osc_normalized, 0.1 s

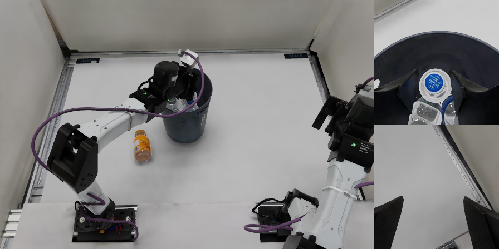R 214 -417 258, 74 -39 -54, -47 -88 -1, 85. L 408 16 219, 77 -50 -40, -55 -83 -1, 48. Camera -198 19 960, 51 1 -86, -1 -100 -2

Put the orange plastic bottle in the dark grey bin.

[0.000, 0.000, 0.000, 0.000, 0.000, 0.000, -1.00, -0.001, 0.003, 0.001, 0.004, -0.001, 0.000, -0.14]
